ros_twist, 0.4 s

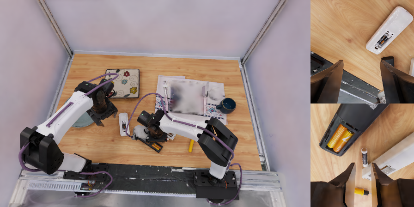R 173 -53 38, 0 5 -100, 99 10 0, 20. L 224 213 136, 11 12 -99, 71 -70 -1, 58. Camera -106 -17 937, 47 1 -88, 4 -100 1

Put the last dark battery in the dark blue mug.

right_twist: {linear: {x: 0.001, y: -0.002, z: -0.024}, angular: {x: 0.00, y: 0.00, z: 0.00}}
right_gripper: {position: 0.020}
left_twist: {linear: {x: 0.000, y: 0.000, z: 0.000}, angular: {x: 0.00, y: 0.00, z: 0.00}}
left_gripper: {position: 0.058}
